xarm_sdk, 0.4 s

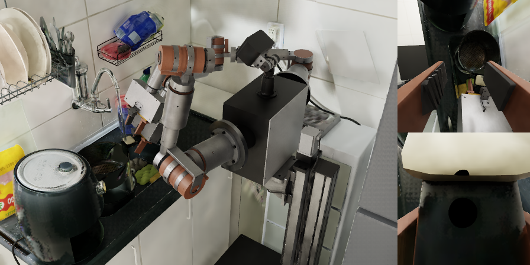R 371 245 115, 23 56 -80, 93 -36 1, 42. L 289 325 287, 28 38 -88, 96 -15 24, 45. Camera -672 1269 1168, 48 -67 -56, -81 -59 0
right.set_servo_cartesian([371.0, 245.3, 115.1, 179.1, -37.2, 69.6])
right.set_gripper_position(502)
left.set_servo_cartesian([289.0, 324.9, 287.0, 164.7, -23.8, 87.5])
left.set_gripper_position(532)

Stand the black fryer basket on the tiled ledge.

right.set_servo_cartesian([365.6, 243.8, 123.4, 179.7, -37.0, 68.6])
right.set_gripper_position(0)
left.set_servo_cartesian([289.1, 324.9, 287.0, 164.7, -23.8, 87.5])
left.set_gripper_position(519)
